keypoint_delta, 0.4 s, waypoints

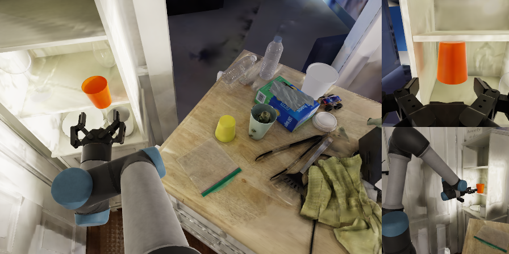R -270 563 434, -11 -13 99, -99 -1 -11, 85. Camera 793, -1 82 57, 100 1 0

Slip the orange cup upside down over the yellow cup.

R487503501503497501494498498
